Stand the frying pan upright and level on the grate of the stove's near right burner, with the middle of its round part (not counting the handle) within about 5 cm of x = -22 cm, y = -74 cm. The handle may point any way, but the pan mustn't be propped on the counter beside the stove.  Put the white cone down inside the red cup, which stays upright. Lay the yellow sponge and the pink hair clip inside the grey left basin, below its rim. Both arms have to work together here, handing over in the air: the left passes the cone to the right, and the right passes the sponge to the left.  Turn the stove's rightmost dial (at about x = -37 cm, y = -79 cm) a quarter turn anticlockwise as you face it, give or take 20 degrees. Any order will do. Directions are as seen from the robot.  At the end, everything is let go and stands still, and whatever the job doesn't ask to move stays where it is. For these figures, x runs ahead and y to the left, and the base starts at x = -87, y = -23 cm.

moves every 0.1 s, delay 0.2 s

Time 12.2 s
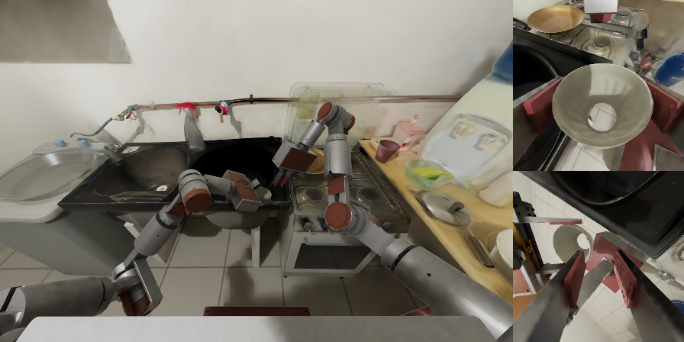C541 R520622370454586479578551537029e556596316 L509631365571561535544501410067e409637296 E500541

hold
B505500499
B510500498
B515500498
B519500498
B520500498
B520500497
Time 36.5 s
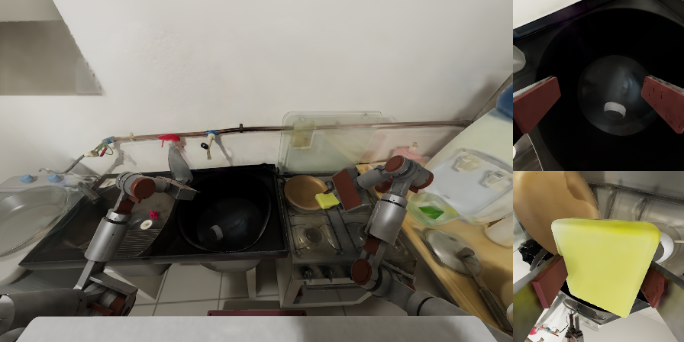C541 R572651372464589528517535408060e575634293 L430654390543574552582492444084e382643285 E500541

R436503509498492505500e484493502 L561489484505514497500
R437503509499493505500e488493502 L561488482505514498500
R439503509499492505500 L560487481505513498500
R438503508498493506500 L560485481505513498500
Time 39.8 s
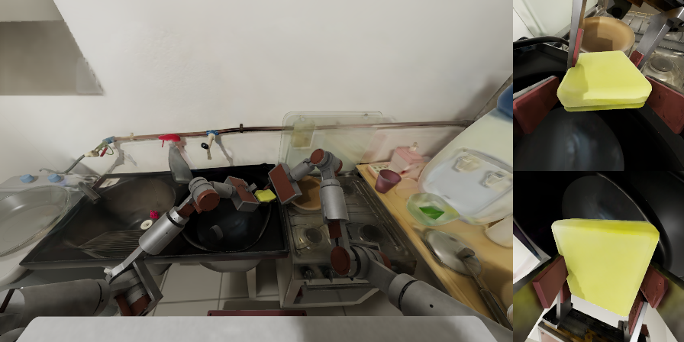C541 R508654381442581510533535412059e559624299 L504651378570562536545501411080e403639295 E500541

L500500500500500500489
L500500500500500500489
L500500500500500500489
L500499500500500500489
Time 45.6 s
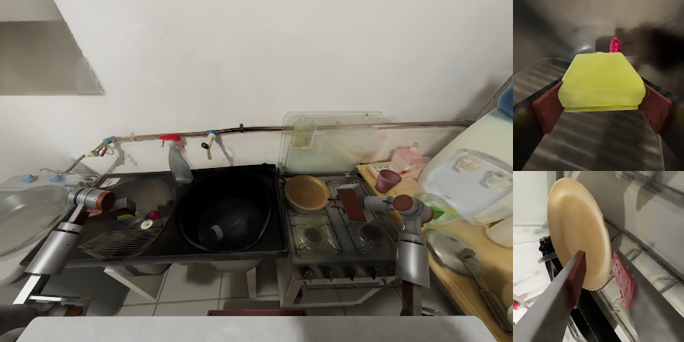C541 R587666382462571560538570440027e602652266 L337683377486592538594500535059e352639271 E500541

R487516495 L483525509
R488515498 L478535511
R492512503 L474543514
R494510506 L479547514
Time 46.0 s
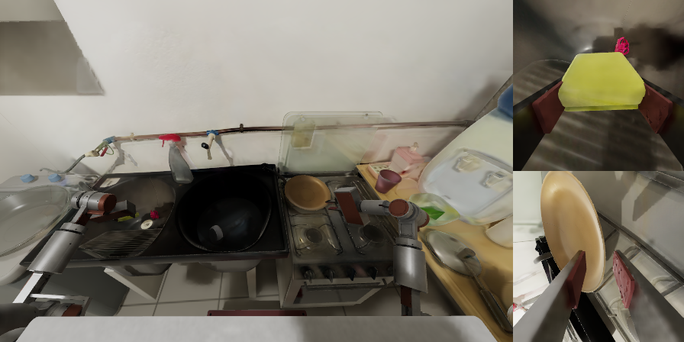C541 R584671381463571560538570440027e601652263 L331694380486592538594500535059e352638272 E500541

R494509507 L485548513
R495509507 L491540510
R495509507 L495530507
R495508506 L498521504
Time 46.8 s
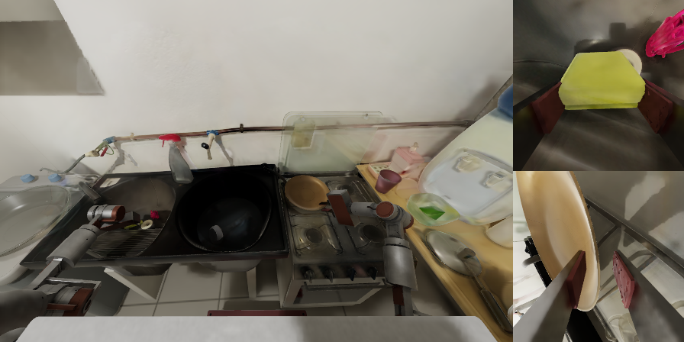C541 R580679386463571560538570440027e598652264 L322721386486592537594500535059e354635280 E500541

hold
hold
hold
R500500500500500500473 L500499500500500500525
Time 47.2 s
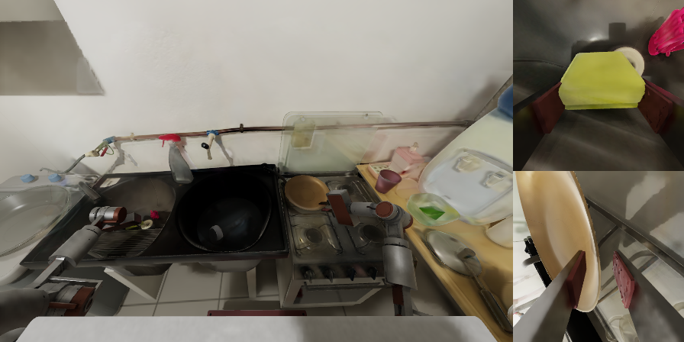C541 R580679386463571560538570440027e598652264 L322723387486591538594500535059e355635281 E500541

R500500500500500500473 L500499500500500500525
R500499500499500500491 L500500500501500500511
hold
hold
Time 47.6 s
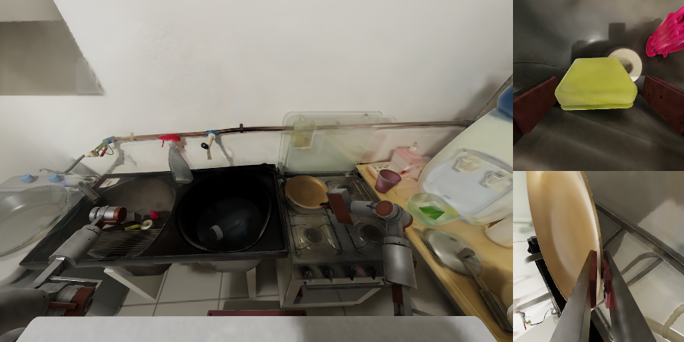C541 R580677387463571560538571441005e598652265 L322722387486591538594500534083e355635280 E500541

hold
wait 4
R500498500502500502496 L501495498
R500494500504500503496 L502489496
R500489499507500504496 L503480491
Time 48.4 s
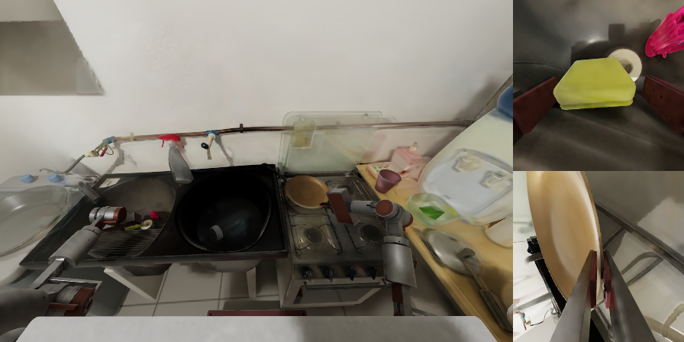C541 R580677387462570561538572441004e598652264 L323722387486591539594500534083e354636279 E500541

R500485500509500506497 L504473488
R500478499506500505498 L505464486
R500471500504501503498 L506456486
R505474494503502501498 L506448486
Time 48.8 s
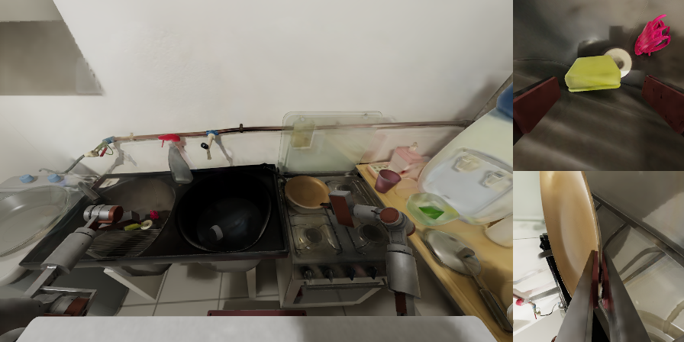C541 R580674385458563566534578447002e597654260 L325713383486591539594499534083e353638274 E500541

R511479487502503501498 L507442486
R520489476501506501498 L507441486
R526497467500509500498 L507442486
R529501463499510499498e493505462 L506450489
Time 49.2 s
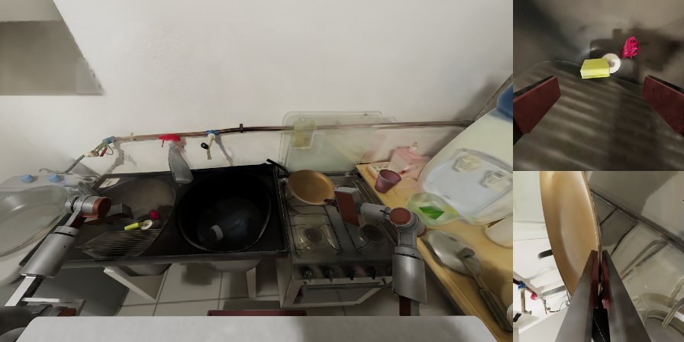C541 R582664382459559570530581450002e597654256 L327690377486591539594500535083e349637269 E500541

R530502462499510500498e492504461 L505459492
R530501461499510500498 L503472495
R530502461499510500498 L502483497
R530502461499510500498 L501492499
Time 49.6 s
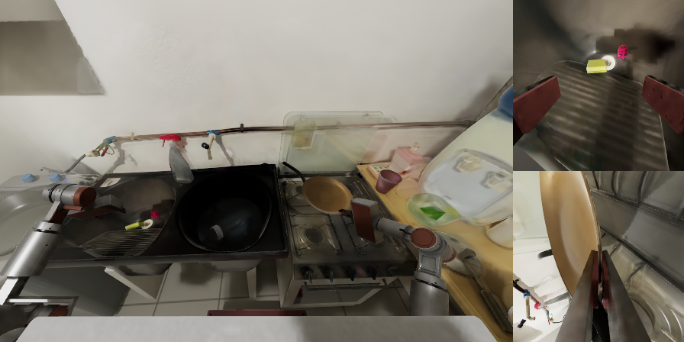C541 R595664366470560574523580445002e596656240 L330671372486591538594500535083e346635269 E500541

R530502461499510500498 L500497500
R530502460499510500498
R530502460499510500498
R530502462500510499498
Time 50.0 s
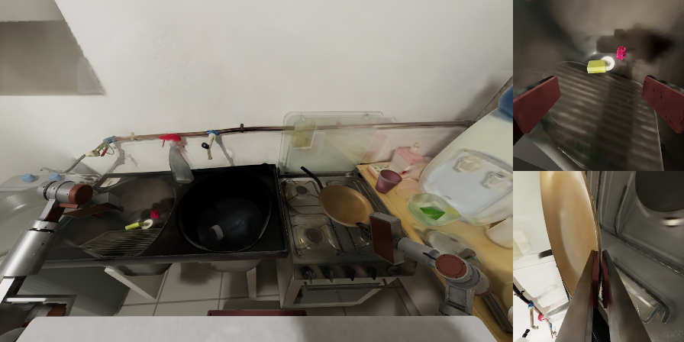C541 R607665349481561577514580441002e595656223 L330668372486591538594500535083e345634269 E500541

R530502462500510499498
R524505468499508500498
R519507475499507500498
R510513486500504500498
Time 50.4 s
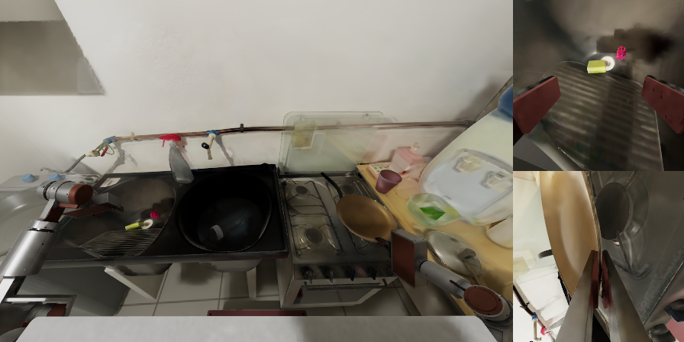C541 R620666333493561579506579439002e592652206 L330668372486591538594500535083e345634269 E500541

R503518495
R501516499
R500512500
R499508500
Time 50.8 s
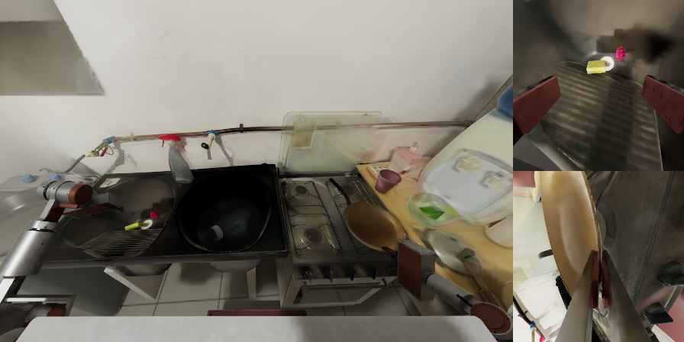C541 R624672328497561579503579439002e589649199 L330668372486591538594500535083e345634269 E500541

R499507500
R500504501
hold
hold
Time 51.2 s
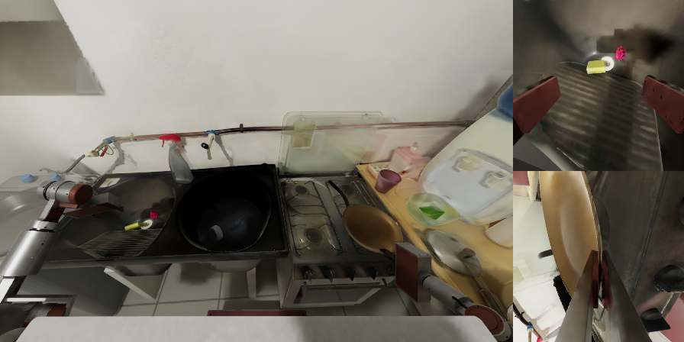C541 R624675328497561579504579439002e588649198 L330668372486591538594500535083e345634269 E500541

hold
R500499500500500501522
R500499500500500501522
R500500500500500500511
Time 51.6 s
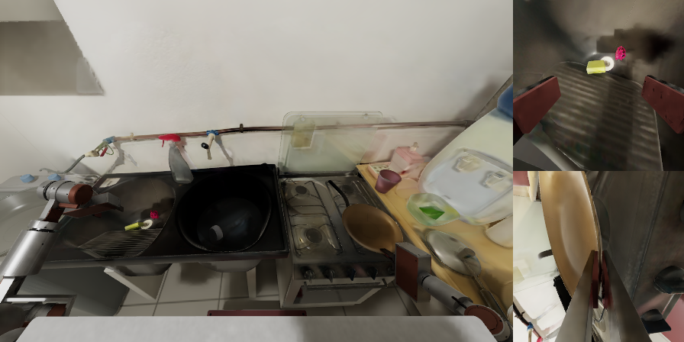C541 R624675328497561579503579439013e588649199 L330668372486591538594500535083e345634269 E500541

hold
hold
hold
R500496496
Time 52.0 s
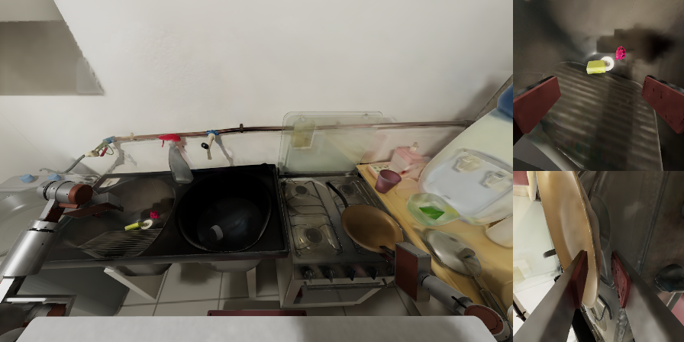C541 R624675328497561579503579439023e588649198 L330668372486591538594500535083e345634269 E500541

R500493492
R501488485501499500500
R501484479503498500500
R501485479507495501500
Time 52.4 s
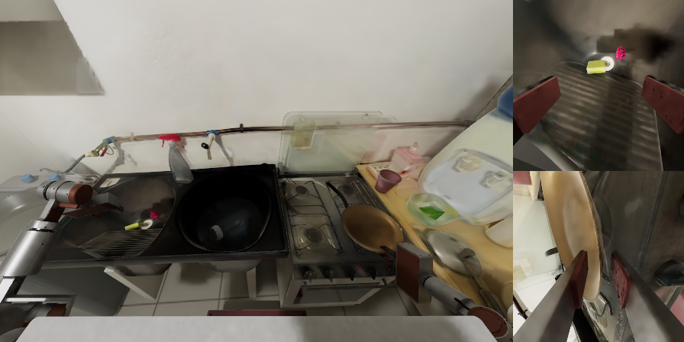C541 R623673327496560580503580440023e588648196 L330668372486591538594500535083e345634269 E500541

R501486481511493501500
R502491486509495501500
R501495491505497502500
R500497496502498501500
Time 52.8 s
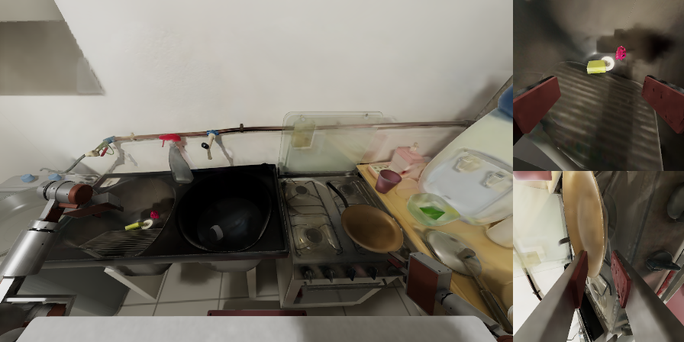C541 R623667318489551586506586450023e590642185 L330668372486591538594500535083e345634269 E500541

hold
hold
hold
hold
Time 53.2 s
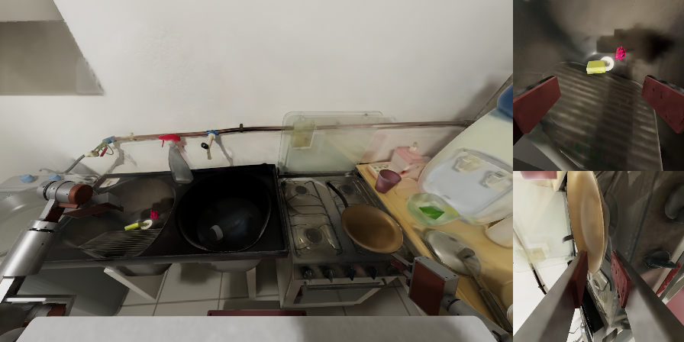C541 R623666317487548587507588453023e591640182 L330668372486591538594500535083e345634269 E500541

hold
hold
hold
hold
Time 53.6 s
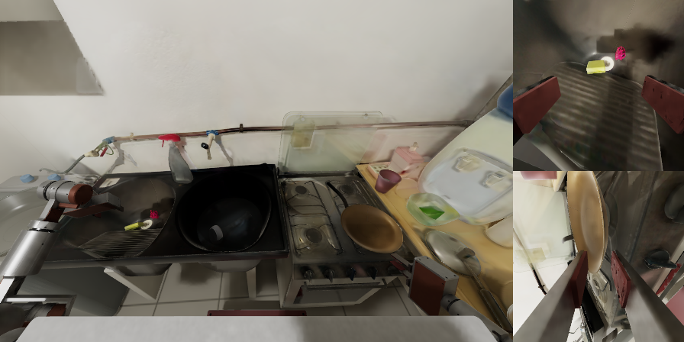C541 R623666317487548587507588453023e591640182 L330668372486591538594500535083e345634269 E500541

hold
hold
hold
hold
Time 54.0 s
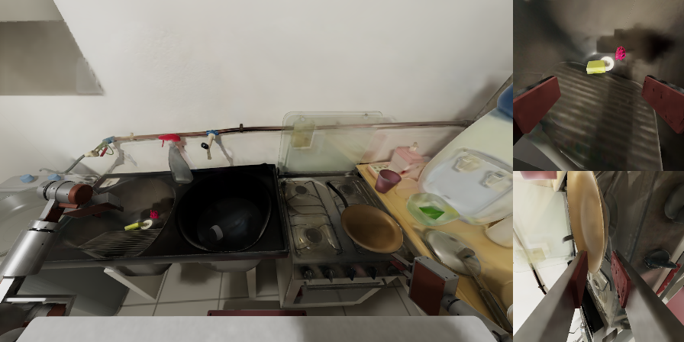C541 R623666317487548587507588453023e591640182 L330668372486591538594500535083e345634269 E500541

hold
hold
hold
hold
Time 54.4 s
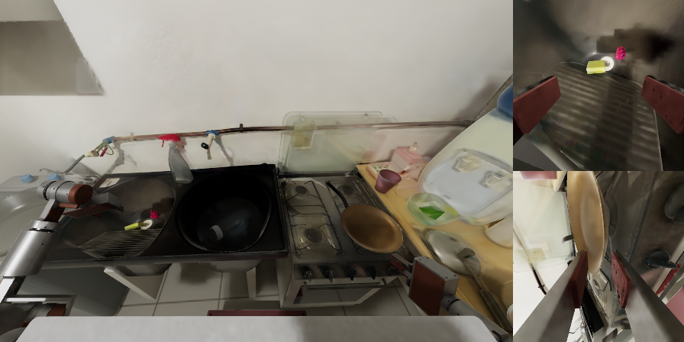C541 R623666317487548587507588453023e591640182 L330668372486591538594500535083e345634269 E500541

done
